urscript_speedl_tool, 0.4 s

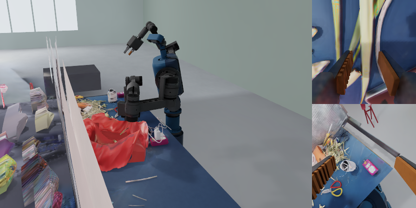R -237 464 2510, -63 77 -1, 42 36 83, 68. L -175 794 1781, 0 100 0, 93 0 -37, 28. Base. Head 30 58. Camera 822, 0 34 94, 100 0 0

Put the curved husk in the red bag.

speedl(in_tool([0.000, 0.000, 0.000, 0.00, 0.00, 0.00]), a=5) # right
rq_move(0) # right
speedl(in_tool([0.001, 0.001, 0.007, 0.00, 0.00, 0.00]), a=5) # left
rq_move(165) # left
set_base([0.000, 0.000, 0.000])
set_head([0.00, 0.00])
